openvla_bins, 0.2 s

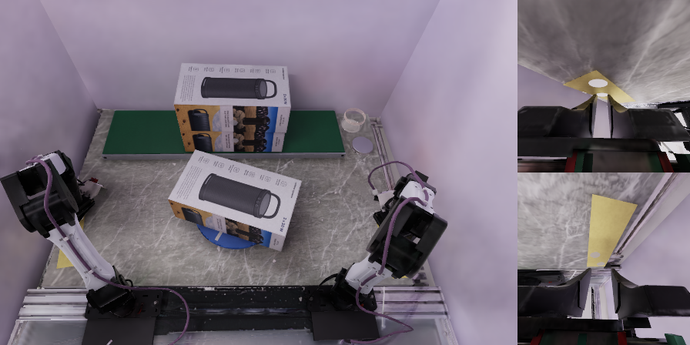R 428 217 957, 14 63 76, 95 -30 7, 43. L -596 176 983, -15 76 63, 92 35 -20, 23. Camera 956, 5 -55 -83

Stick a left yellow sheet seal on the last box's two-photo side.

128 128 128 128 128 128 129 134 115 111 141 132 126 48
